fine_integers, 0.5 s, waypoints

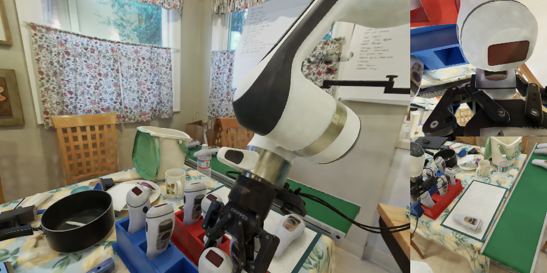R 532 266 161, 22 53 -82, -87 49 8, 68. Camera 456 521 471, 39 -88 -27, -91 -41 4
53175,26634,16146,-12973,22733,5023,6804

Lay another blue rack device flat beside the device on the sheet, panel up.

53185,26243,30091,-11107,23679,6473,2777
